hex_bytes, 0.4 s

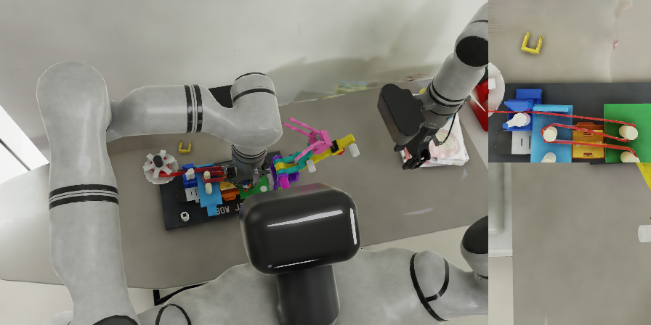R 326 737 415, 1 100 0, -22 0 98, 36. L 2 754 369, -3 99 17, 98 0 21, 13. Camera 870, 0 88 48, 100 0 0

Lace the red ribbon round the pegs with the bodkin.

8008008008008008006E58936B881A800800800FFF
